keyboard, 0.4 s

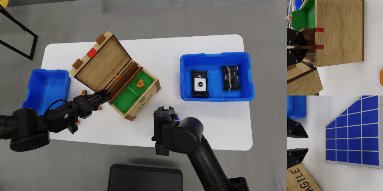R -26 771 124, 3 91 41, -100 0 7, 22. L -286 692 192, 50 65 56, -74 0 67, 5. Camera 855, -17 96 24, 99 17 0

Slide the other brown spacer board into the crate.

L> f6 w1 x5
